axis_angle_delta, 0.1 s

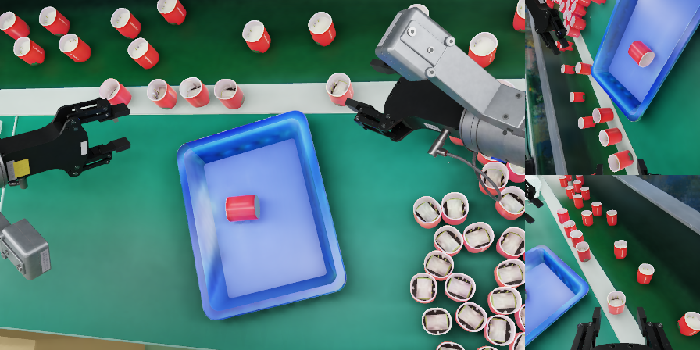R 411 -130 87, 43 75 -50, 87 -49 0, 44. L 363 171 86, 48 -62 -62, -55 33 -76, 43. Camera 158 -199 707, 23 27 -93, 9 -96 -26

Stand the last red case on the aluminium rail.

right position: 0.0 0.0 0.0; gripper: 4.4
left position: -1.0 -1.7 0.3; rotation: 0.49 -0.47 -0.73 19.8; gripper: 4.4
